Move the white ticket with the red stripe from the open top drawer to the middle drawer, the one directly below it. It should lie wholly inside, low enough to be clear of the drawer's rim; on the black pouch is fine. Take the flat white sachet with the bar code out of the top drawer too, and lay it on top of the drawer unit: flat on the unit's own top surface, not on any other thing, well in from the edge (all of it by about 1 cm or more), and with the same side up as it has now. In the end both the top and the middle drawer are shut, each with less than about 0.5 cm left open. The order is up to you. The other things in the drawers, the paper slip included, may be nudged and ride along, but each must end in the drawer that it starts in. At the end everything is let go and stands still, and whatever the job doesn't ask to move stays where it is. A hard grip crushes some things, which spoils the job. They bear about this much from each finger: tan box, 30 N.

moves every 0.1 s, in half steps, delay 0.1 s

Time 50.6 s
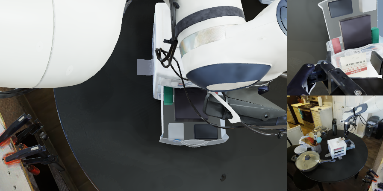C570 R538684316492599510402491520068e434576280

R486490503491474493500
R484492502491478493500
R482492498492482496500
R479496495492482496500
R479500495492482496500
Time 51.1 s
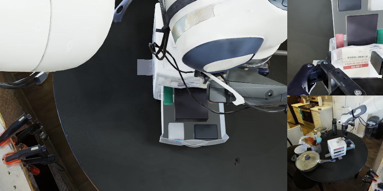C570 R539684320498600504400498508068e434576282

R479502495492482496500
R478502491495486498500
R478498487496490501500
R478496482499494503500
R480494480499494503500
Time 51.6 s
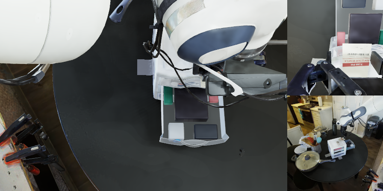C570 R539685323502600500400502502068e433576283

R479492478
R479494478
R482492479
R483490483
R488490490
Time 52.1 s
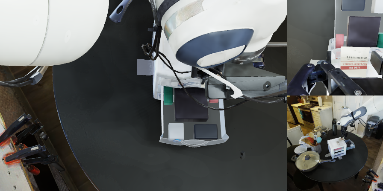C570 R538685321501600500400501499068e433575283

R490492497
R494496500
R496500501
hold
hold
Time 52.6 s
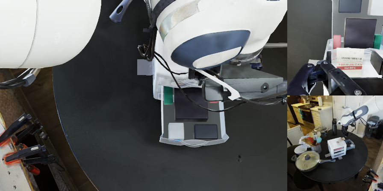C570 R537684320501600500400501499068e431574282

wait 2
R504502500
R505500502
R505500502
R505500502
R505500502
R504510505
R503518507
R503524509
R503528509
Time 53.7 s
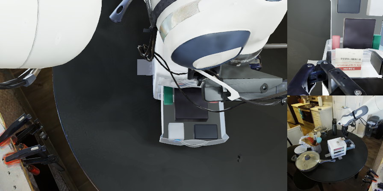C570 R536685320500600500400500499068e431574282

R505526509
R507526508
R509524507
R509524507
R509518507
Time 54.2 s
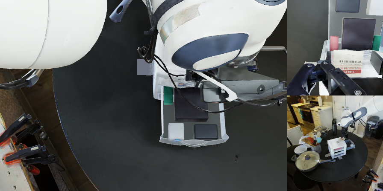C570 R535688321498600499400498498068e433575282

R508514505
R508510505
R508508505
R508508505
R508508505
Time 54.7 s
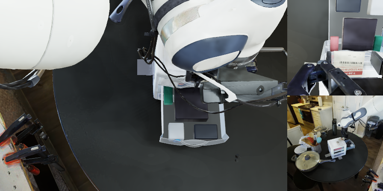C570 R536689321499600500400499498068e433575283

R506508504
R503506503
hold
hold
hold
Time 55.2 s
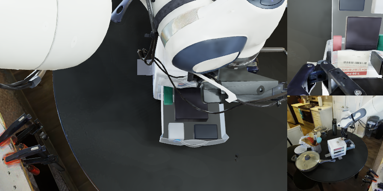C570 R537690321500600500400500499068e434576283

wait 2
R497498497
R499498496
R499498496
R499498496
R499496498
R499496498500500500472
R499496498500500500472
R499496498500500500475
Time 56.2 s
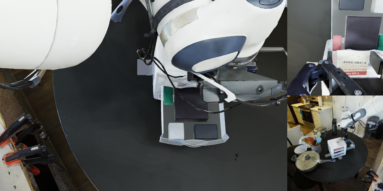C570 R537691322500600500400500499060e434576283

R499496498500500500485
R497498499500500500488
R497498499500500500488
R497500499500500500488
hold
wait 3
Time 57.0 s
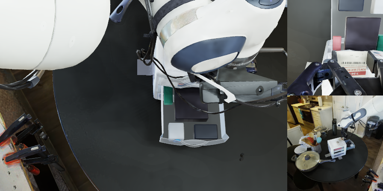C570 R536690321500600500400500499052e433575283

R499488498
R500476494
R499474485
R497478482
R493486477
R493492477
R493494475
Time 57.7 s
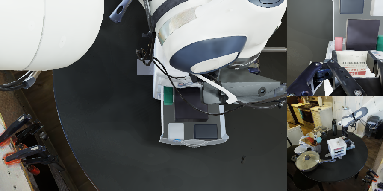C570 R537687319502600500400502500052e432574282

R493494477
R495494481500496504490
R495494487500496504490
R495496491500496504490
R493498494500496506490
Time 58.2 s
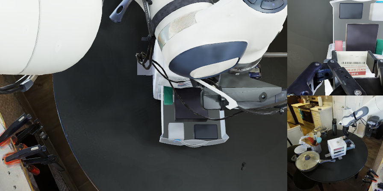C570 R537686317502600500400502501052e431574281

R493498494500496506490
R493498494500496504490
R499498496
hold
hold
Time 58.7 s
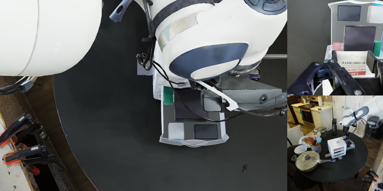C570 R536686315501600499400501500052e431573281

R501498504
R502498506
R503500503
hold
hold
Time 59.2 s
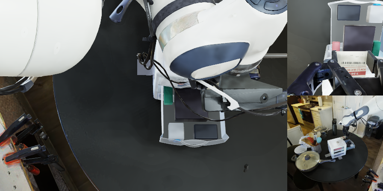C570 R536686316500600500400500499052e431573280

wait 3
R491502482
R482502462500504500490
R469502435498504501490
R456500416497506499490
R452496418
R452516422497504497490
R454536429496504495490
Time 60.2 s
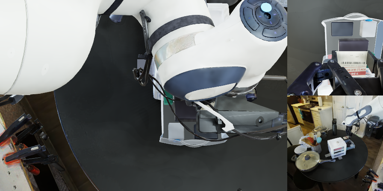C570 R533686305498600499400498502052e429571278

R464566456498502494490
R477582479498500494490
R485570495
R496564508
R502558516
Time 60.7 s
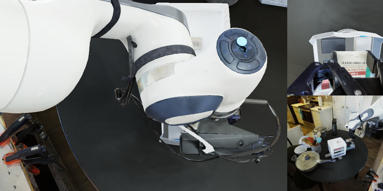C570 R527697298498600498400498504052e428571276

R504552522
R503542518
R502536516
R503530514500502494490
R505528513500504494490
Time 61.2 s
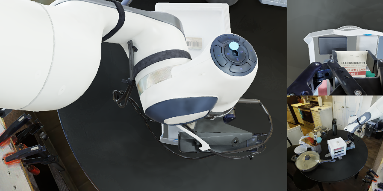C570 R527704301498600498400498502052e432573278

R503528514498504494490
R502524510499504496490
R503524509499504496490
R505524507498504494490
R506524504498504494490
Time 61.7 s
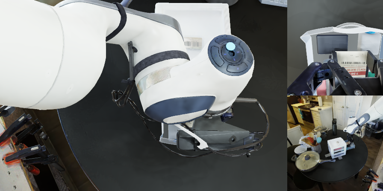C570 R527707303498600498400498502052e433574279

R506520504498504494490
R506514504498504494490
R505510502498504494490
R505508502498504494490
R505508502
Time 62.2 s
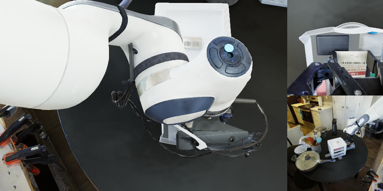C570 R527709303499600498400499502052e434575279

R503508501
R500506500
R499504496
R498500494
R499498496
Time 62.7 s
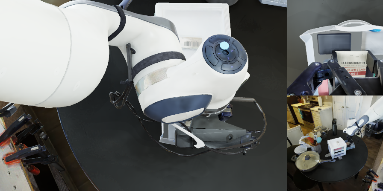C570 R528710304501600497400501504052e434576280

R499498496
hold
hold
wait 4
R497498499501498502518
R497496499501498502518
